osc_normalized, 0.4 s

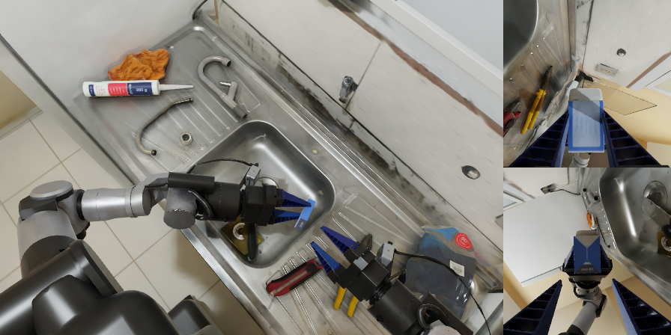R 392 23 174, 5 99 -16, -36 -13 -93, 67. L 416 93 154, 73 -65 -20, 36 12 92, 43. Camera 197 30 925, 24 27 -93, 75 -67 0

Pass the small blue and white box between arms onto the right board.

[0.024, 0.122, -0.038, 0.008, 0.016, 0.012, -0.32, -0.004, 0.001, -0.005, 0.000, 0.000, 0.000, 0.25]
